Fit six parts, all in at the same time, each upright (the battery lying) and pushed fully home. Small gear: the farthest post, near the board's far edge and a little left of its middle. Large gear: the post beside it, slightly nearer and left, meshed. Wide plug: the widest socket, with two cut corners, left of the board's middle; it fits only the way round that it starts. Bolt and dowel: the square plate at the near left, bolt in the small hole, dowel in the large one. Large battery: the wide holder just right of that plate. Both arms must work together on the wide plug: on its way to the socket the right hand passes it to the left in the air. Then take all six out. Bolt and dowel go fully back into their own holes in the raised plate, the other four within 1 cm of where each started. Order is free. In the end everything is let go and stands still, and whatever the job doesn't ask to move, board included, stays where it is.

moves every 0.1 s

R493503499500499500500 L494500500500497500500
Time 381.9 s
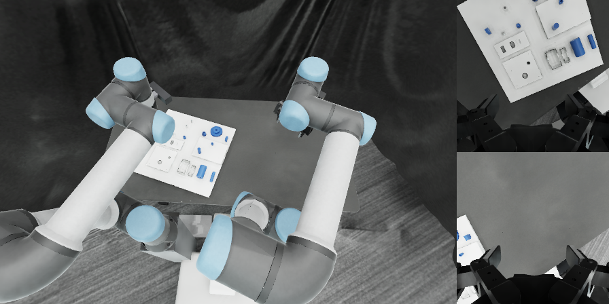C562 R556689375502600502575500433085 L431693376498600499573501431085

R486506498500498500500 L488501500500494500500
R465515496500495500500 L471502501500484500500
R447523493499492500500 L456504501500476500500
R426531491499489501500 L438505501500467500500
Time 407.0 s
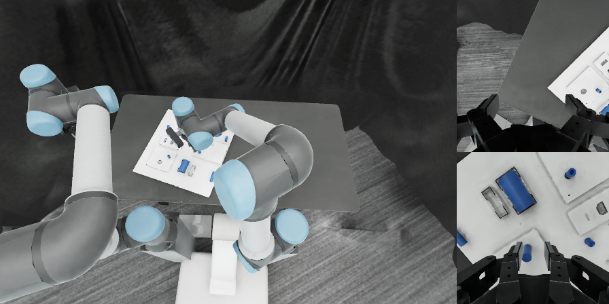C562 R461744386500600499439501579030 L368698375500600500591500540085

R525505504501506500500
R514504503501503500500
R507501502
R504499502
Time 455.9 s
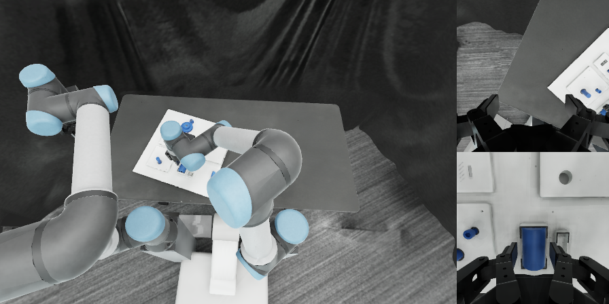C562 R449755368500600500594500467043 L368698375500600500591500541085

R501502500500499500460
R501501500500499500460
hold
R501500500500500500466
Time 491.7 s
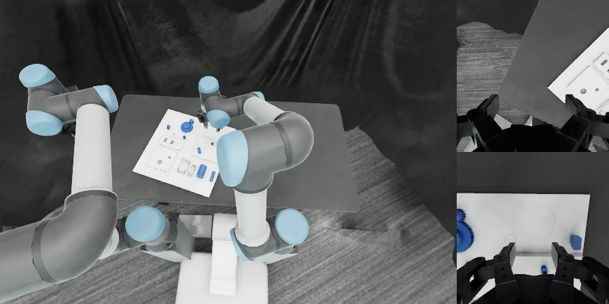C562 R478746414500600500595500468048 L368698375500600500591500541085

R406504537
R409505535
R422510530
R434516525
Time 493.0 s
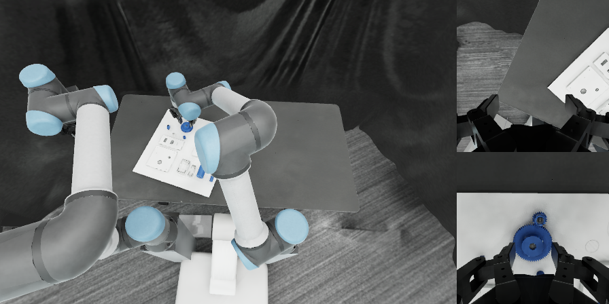C562 R448753425500600500595500468048 L368698375500600500591500541085

hold
hold
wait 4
R501505499
R501510499
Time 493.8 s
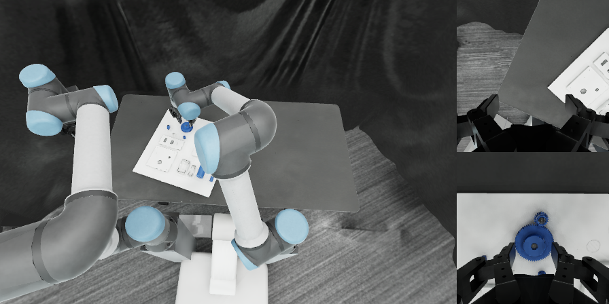C562 R447753425500600500595500468048 L368698375500600500591500541085

R501513499
R501516499
R501513499
R501509499
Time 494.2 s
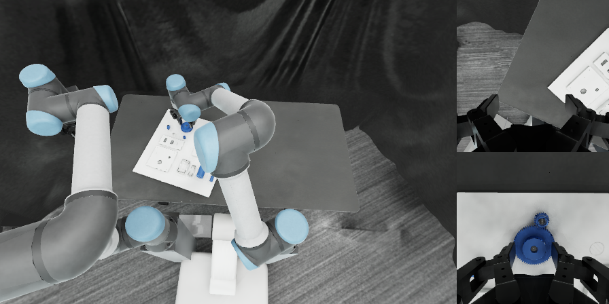C562 R447755425500600500595500468048 L368698375500600500591500541085

R501506499
R501503499
R501502499500501500460
R501501500500501500460
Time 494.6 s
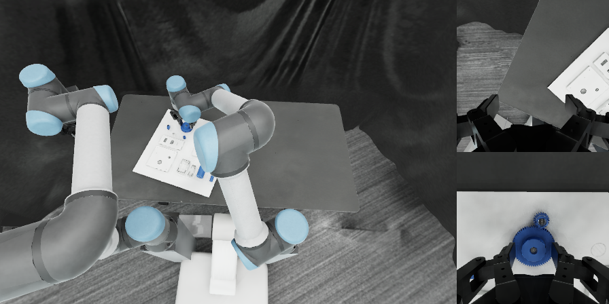C562 R448757425500600500595500468048 L368698375500600500591500541085

R501500500500501500460
hold
R500499500500500500461
R500499500500500500469
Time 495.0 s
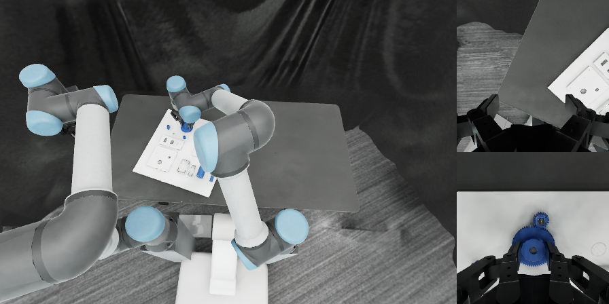C562 R448757425500600500594500467031 L368698375500600500591500541085

R500499500500500500469
R500499500500500500469
R500493501
R499488502
R498475503
R498462505
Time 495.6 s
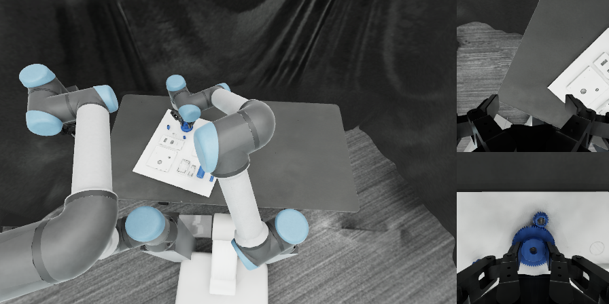C562 R448755425500600499594500467031 L368698375500600500591500541085

R504457503
R511457501
R533467494
R554477489
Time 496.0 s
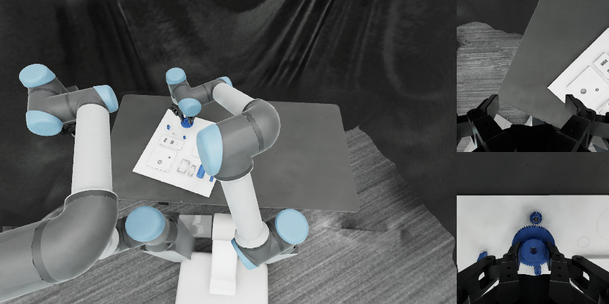C562 R451747425500600499594500467031 L368698375500600500591500541085

R575487483
R590494479
R590503479
R587510480
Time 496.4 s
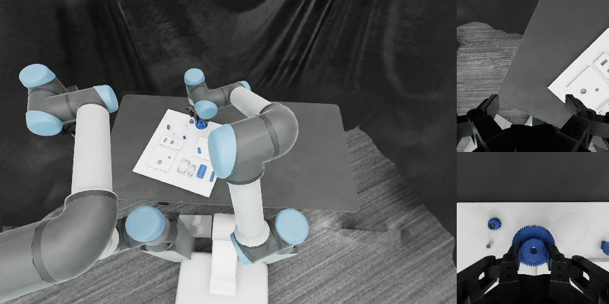C562 R468745422500600499594500467031 L368698375500600500591500541085

R567523484
R550533488
R531534493
R517531496
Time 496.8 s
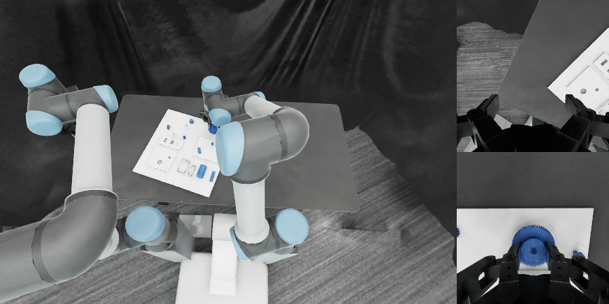C562 R484752418500600499594500467031 L368698375500600500591500541085

R509523498
R504515499
R502509500
R501506500
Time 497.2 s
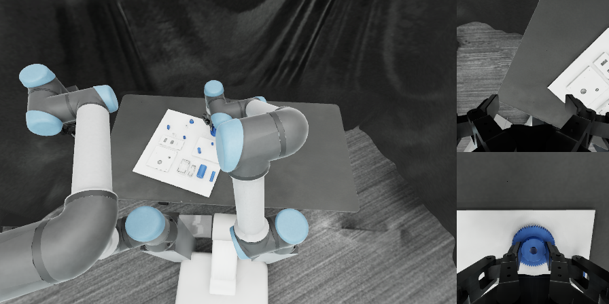C562 R486757418500600500594500467031 L368698375500600500591500541085

R500504501
R500502501
hold
hold
hold
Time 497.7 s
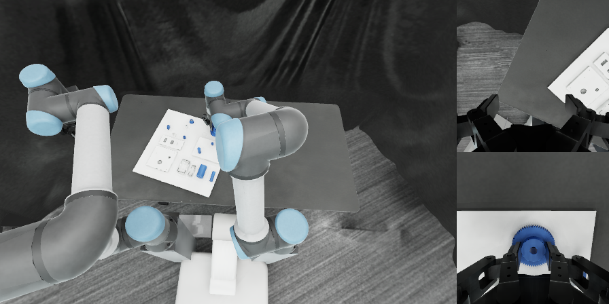C562 R486757418500600500594500467031 L368698375500600500591500541085

R500501500500500500517
R500501500500500500517
R500501500500500500517
R500500500500500500517
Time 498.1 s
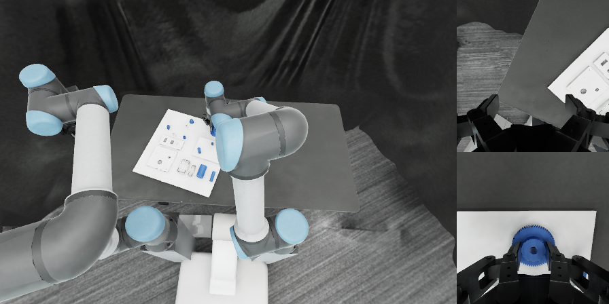C562 R486757418500600500594500467038 L368698375500600500591500541085

R500494501500500500517
R499486502
R494474505
R490463507
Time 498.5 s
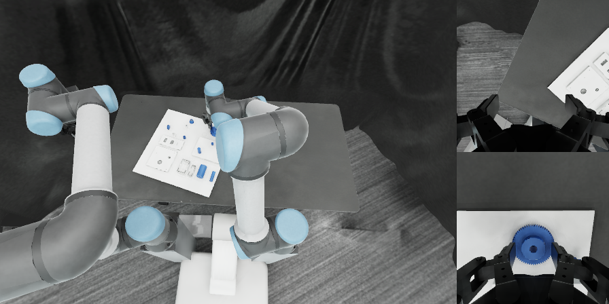C562 R485755418500600500594500467048 L368698375500600500591500541085

R469465517500500500482
R450470526500500500482
R430480535501500500482
R416489541
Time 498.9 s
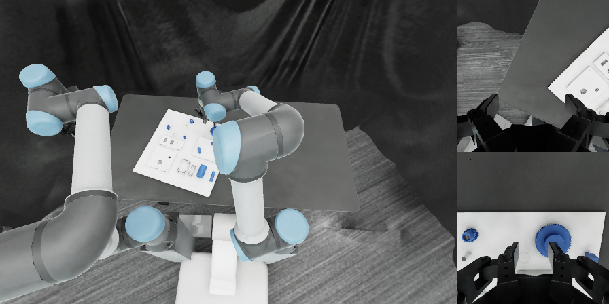C562 R478749422500600499594500467039 L368698375500600500591500541085

R418500539501500500491
R424508535
R444514525
R462517517
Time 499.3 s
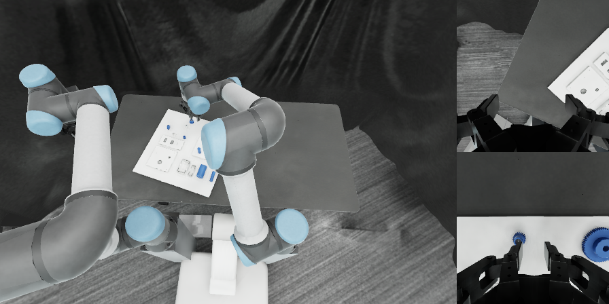C562 R457750431500600500594500467030 L368698375500600500591500541085

R478514509
R488509505
R493504503
R496501502
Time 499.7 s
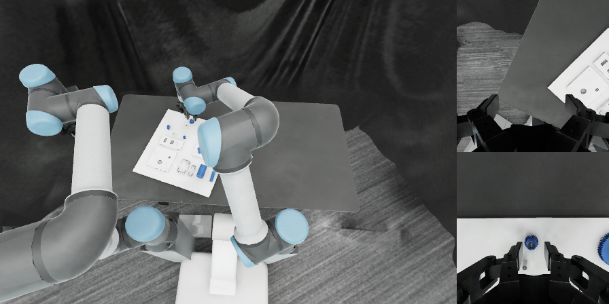C562 R454753433500600500594500467030 L368698375500600500591500541085

R497499501
R498499501
R498499501
hold
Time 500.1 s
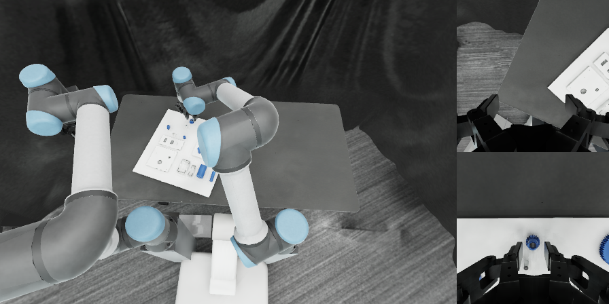C562 R453753433500600500594500467030 L368698375500600500591500541085

hold
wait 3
R501504500
R501508500
R501512500
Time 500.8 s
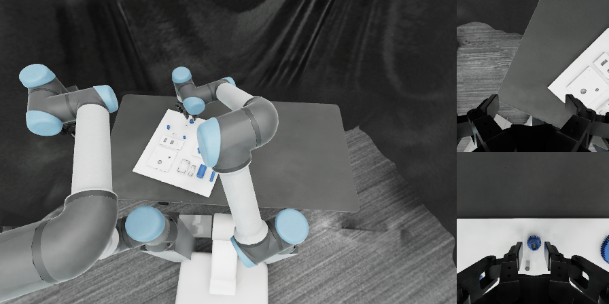C562 R453753433500600501594500467030 L368698375500600500591500541085

R502514499
R502512499
R502509499
R502506499
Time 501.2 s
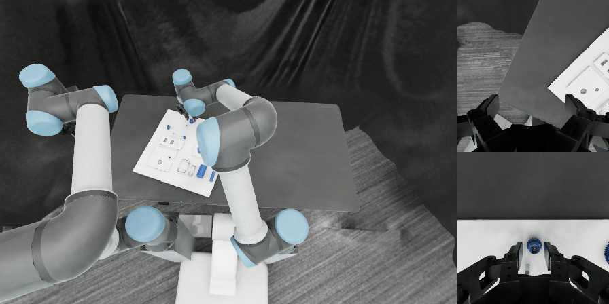C562 R453756433500600501594500467030 L368698375500600500591500541085

R502503499
R502502499499500500470
R501501499499500500470
R501500499499500500470
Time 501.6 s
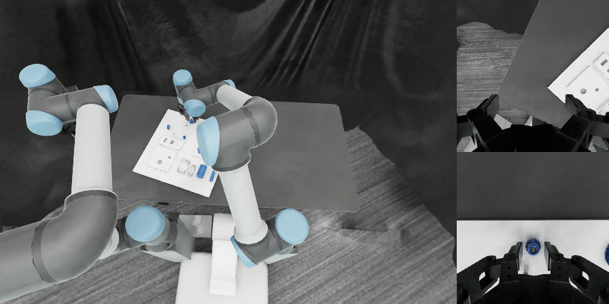C562 R453757433500600500594500467030 L368698375500600500591500541085

hold
R500499500500500500479
R500499500500500500486
R500499500500500500486
R500499500500500500486
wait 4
R499493501
R498488502
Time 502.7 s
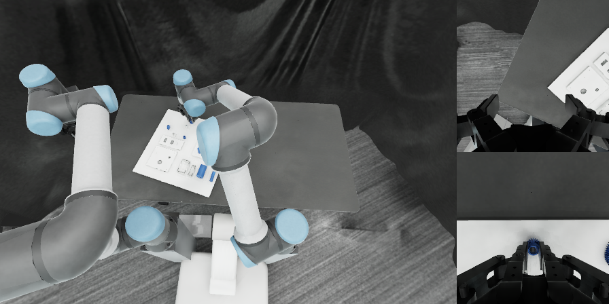C562 R453757433500600500594500467014 L368698375500600500591500541085

R498474503
R497462504
R502457499
R506457493
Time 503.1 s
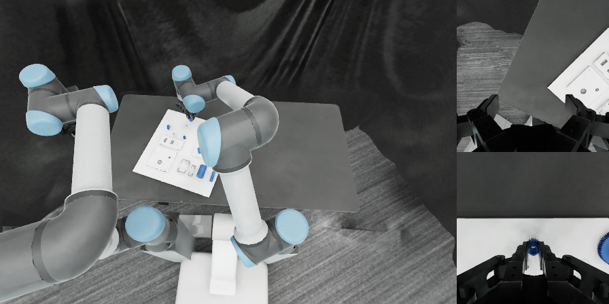C562 R453751433500600499594499467014 L368698375500600500591500541085

R521467475
R534478459
R543493448
R547504442
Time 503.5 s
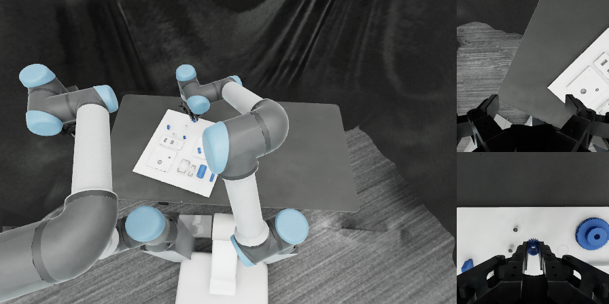C562 R461745425500600499594499467014 L368698375500600500591500541085

R539520452
R530533462
R519534476
R511531487
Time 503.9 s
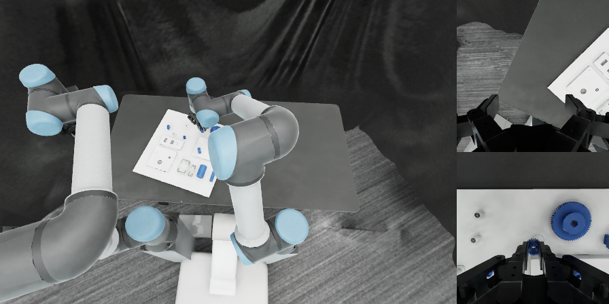C562 R469751416500600499594499467014 L368698375500600500591500541085

R505522494
R502515498
R501509499
R500505500
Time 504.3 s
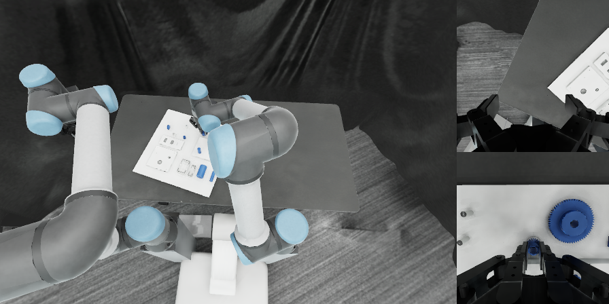C562 R470756414500600499594500467014 L368698375500600500591500541085

R500503500
hold
hold
hold
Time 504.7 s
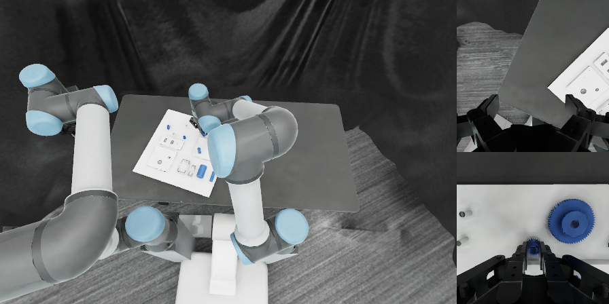C562 R470757414500600500594500467014 L368698375500600500591500541085

hold
R500500501500500500516
R500500500500500500516
R500500500500500500516
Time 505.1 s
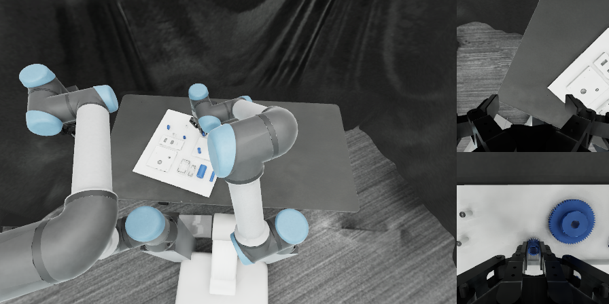C562 R470757414500600500594500467015 L368698375500600500591500541085

R500500500500500500516
R500493500500500500514
R500486500
R502469499
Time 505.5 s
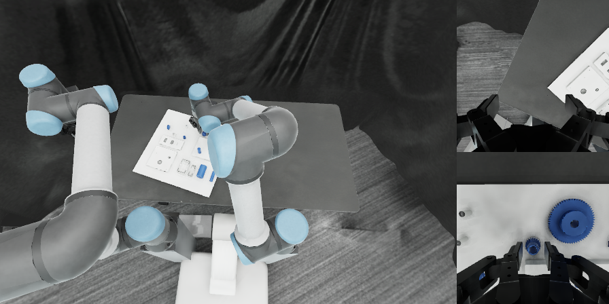C562 R470756414500600500594500467030 L368698375500600500591500541085

R504453499
R519444491501504500540
R533439484501507500540
R552439475502511500540
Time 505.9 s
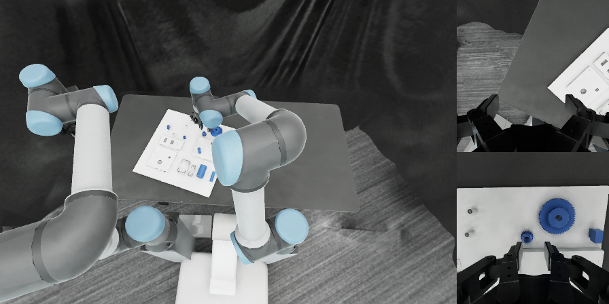C562 R474745412500600500594500465035 L368698375500600500591500541085

R566442467502514500540
R576444461502515500540
R581445458502516499531
R584446456501517499516
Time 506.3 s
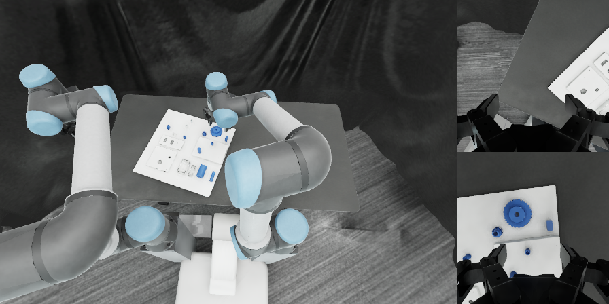C562 R492732405500600501589500454073 L368698375500600500591500541085

R585447455501517499515
R583449456501517499510
R581450456501517499500
R572456461501515499500
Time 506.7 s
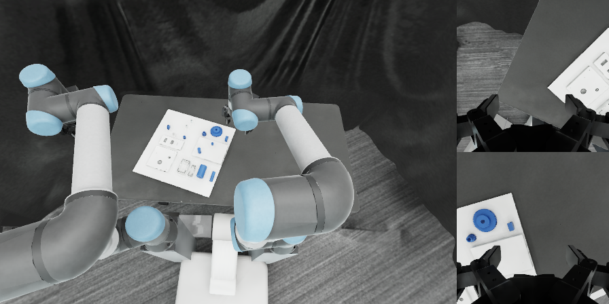C562 R512720396501600501581500442085 L368698375500600500591500541085

R563461465501513499500
R548470473501510499500
R535477480501507500500
R522485487501504500500
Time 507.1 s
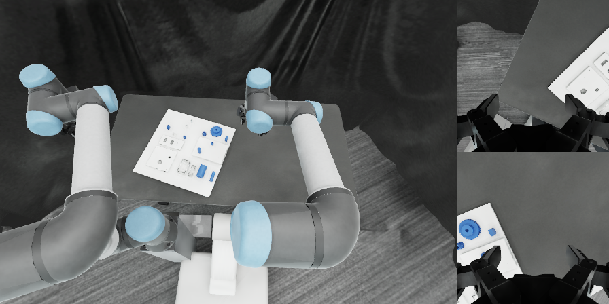C562 R525712390502600502576500435085 L368698375500600500591500541085

R513490492
R507494495
R503496497
R501497498
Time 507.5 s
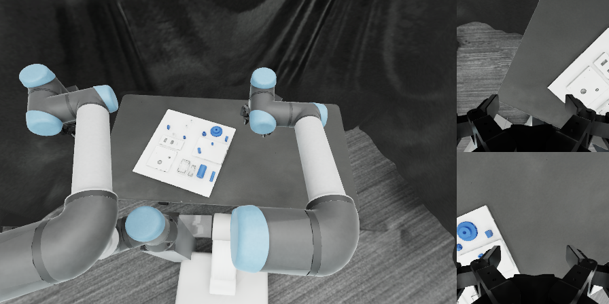C562 R528711388502600502575500434085 L368698375500600500591500541085

R500498498
R500498498
hold
hold
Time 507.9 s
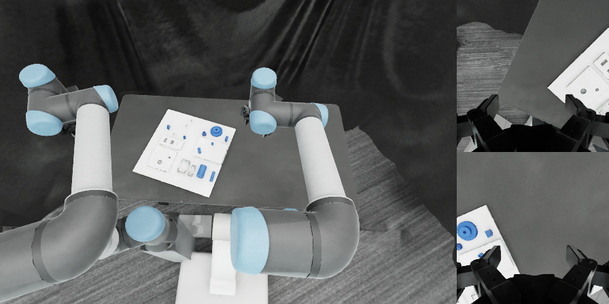C562 R528710388502600502575500434085 L368698375500600500591500541085

hold
hold
hold
hold
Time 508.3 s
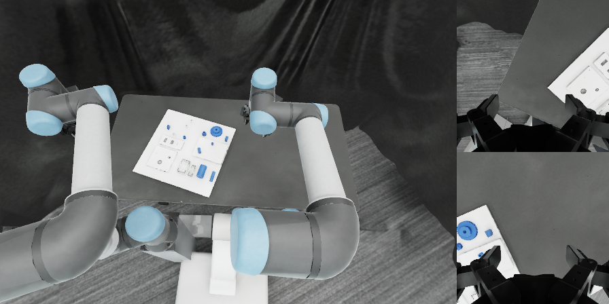C562 R528710388502600503575500434085 L368698375500600500591500541085

hold
hold
hold
hold
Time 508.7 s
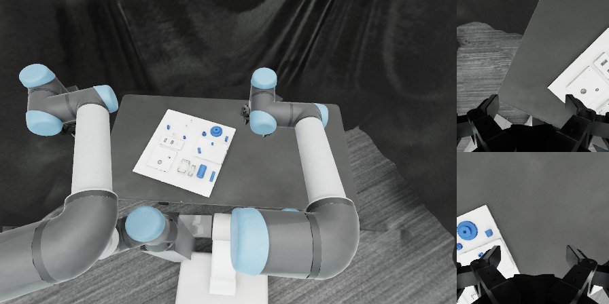C562 R528710388502600503575500434085 L368698375500600500591500541085

hold
hold
hold
hold
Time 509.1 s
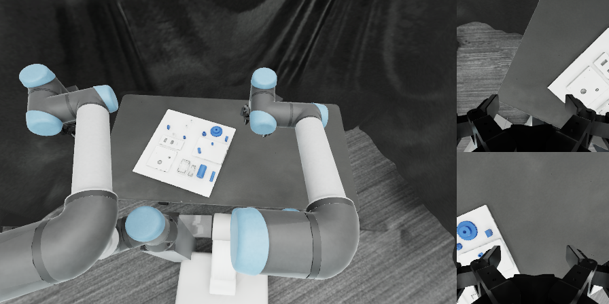C562 R528710388502600502575500434085 L368698375500600500591500541085

done
